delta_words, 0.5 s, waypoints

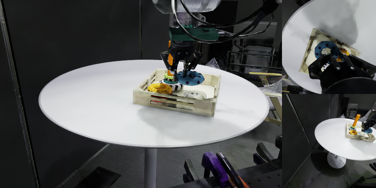R 132 261 790, 0 100 3, -100 1 -10, 28. Camera 366, 0 38 93, 100 -1 0

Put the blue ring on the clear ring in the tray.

R right 42 down 25 away 57 tipnear 2 ccw 16 close 28
